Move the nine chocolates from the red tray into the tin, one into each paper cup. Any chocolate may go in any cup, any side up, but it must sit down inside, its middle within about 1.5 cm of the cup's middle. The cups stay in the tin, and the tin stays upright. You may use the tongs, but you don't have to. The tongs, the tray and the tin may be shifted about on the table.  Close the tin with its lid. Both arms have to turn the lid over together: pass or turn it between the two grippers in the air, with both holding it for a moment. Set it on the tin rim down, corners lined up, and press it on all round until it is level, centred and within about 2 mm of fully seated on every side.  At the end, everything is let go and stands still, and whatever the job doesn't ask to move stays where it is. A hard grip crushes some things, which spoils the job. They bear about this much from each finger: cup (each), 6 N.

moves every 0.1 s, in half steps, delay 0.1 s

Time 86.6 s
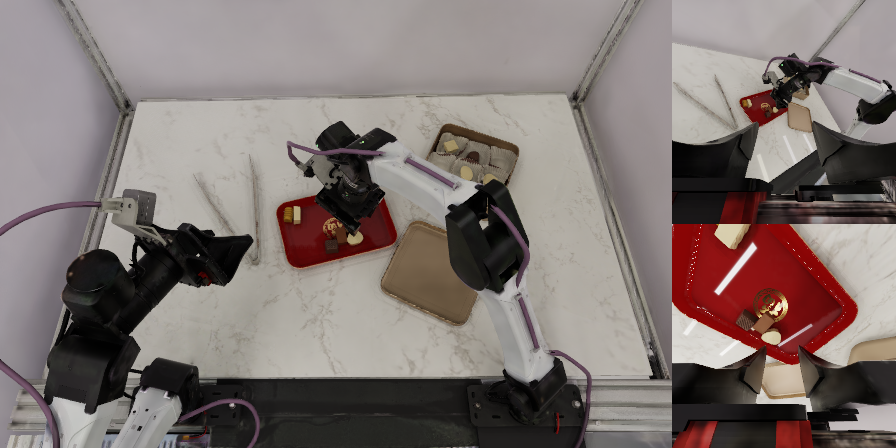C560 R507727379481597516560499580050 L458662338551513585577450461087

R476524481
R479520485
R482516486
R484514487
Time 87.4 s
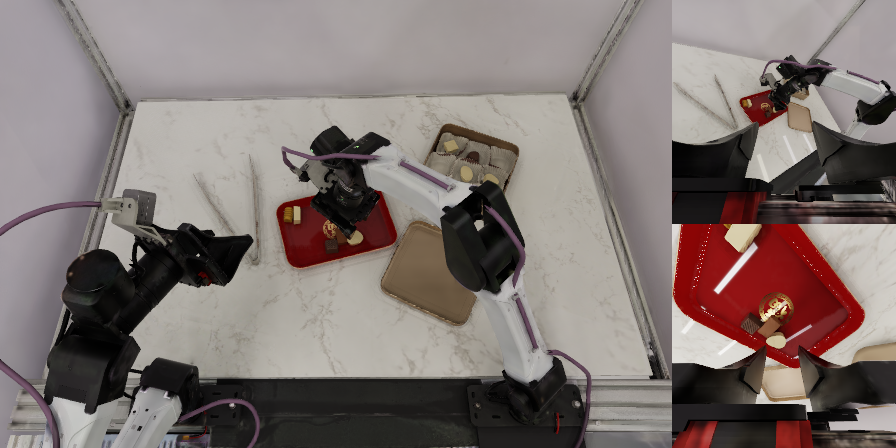C560 R505728378480597516558499581050 L458662338551513585577450461087

R495514488
R502512492
R503504499
hold
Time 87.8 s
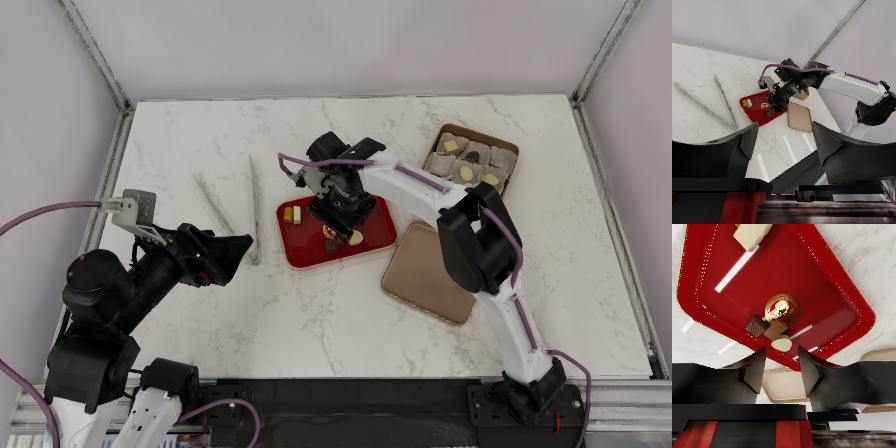C560 R504730376480597514558500582050 L458662338551513585577450461087

hold
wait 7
R503510499497500496500
R504518497
R504526497496500496500
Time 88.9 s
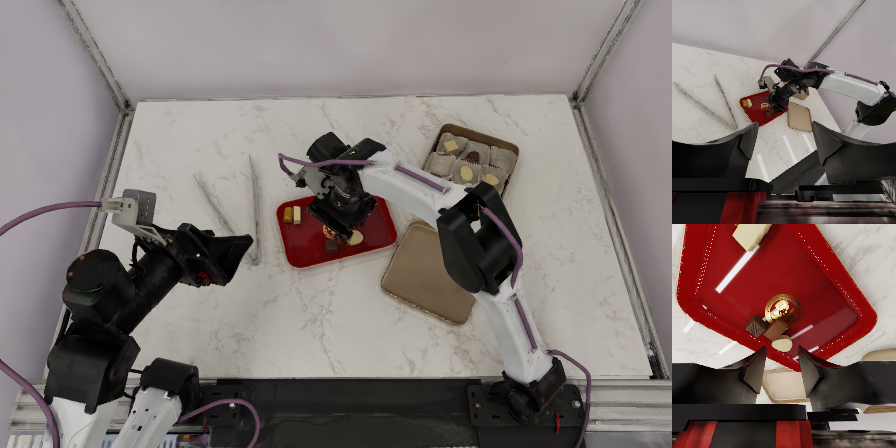C560 R504731376480597514558500581050 L458662338551513585577450461087

R504526497494500495500
R502524496496500496500
R502522496496500496500
R501516498
